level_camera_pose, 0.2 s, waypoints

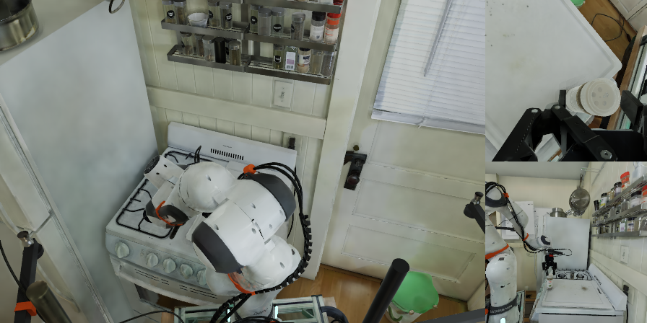R -73 1058 834, 56 83 5, 45 -25 -86, 65. Camera 1236, 0 68 73, 100 0 0
R482764459556583505545475414065

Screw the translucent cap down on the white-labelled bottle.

R483764457524597505568487427066
